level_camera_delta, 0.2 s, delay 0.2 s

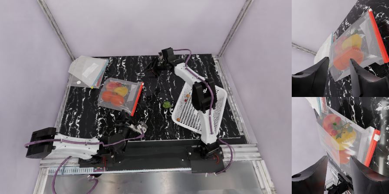R -2 800 654, -77 56 30, 55 82 -13, 35. L -105 765 352, 24 1 97, 57 80 -15, 35. Camera 954, 0 86 51, 100 0 0

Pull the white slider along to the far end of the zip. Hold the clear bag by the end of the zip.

R507472489496499500499 L500500500500500500499
